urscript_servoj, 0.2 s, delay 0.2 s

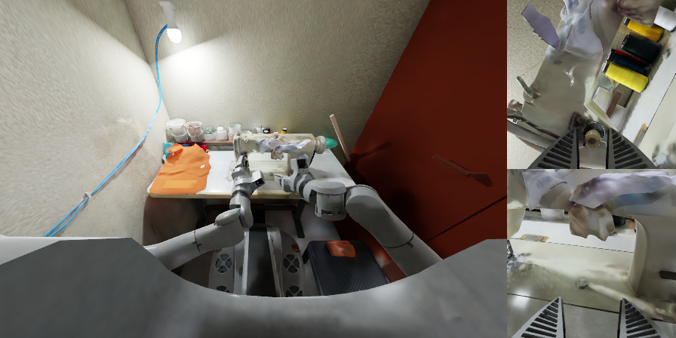R joints -93 -35 -16 -142 59 -51 -48, 277 -118 87, 84 15 -53, 17 -98 0, 60. L joints 71 31 62 -114 19 56 39, 361 68 124, 100 -1 0, 0 -42 -91, 31. Base. Camera -232 24 544, 78 0 -63, 0 -100 0
servoj([-1.6305, -0.6037, -0.2828, -2.4725, 1.0375, -0.8988, -0.8377]) # right
rq_move(128) # right
servoj([1.2428, 0.5394, 1.0843, -1.9883, 0.3332, 0.9746, 0.6786]) # left
rq_move(189) # left
set_base([0.000, 0.000, 0.0000])

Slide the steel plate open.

rq_move(127) # right
servoj([1.2528, 0.5457, 1.0838, -2.0078, 0.3410, 0.9841, 0.6822]) # left
rq_move(157) # left
